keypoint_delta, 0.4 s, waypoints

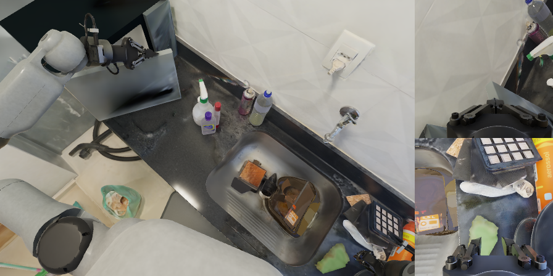R 484 816 -94, 13 99 6, 71 -5 -70, 36. L -170 611 550, 68 54 49, -2 69 -72, 0. Camera 935, 0 93 37, 100 0 0

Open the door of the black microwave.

R500500500503499497496500503 L505504476500502498500502498
